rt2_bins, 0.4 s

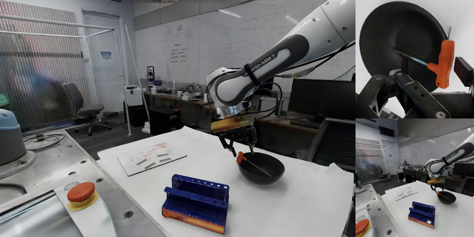R 615 -68 101, -36 -15 -92, 84 38 -39, 66. Camera 320 533 458, 72 -62 -31, -66 -75 -2

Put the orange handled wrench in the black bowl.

0 135 131 159 128 128 128 0
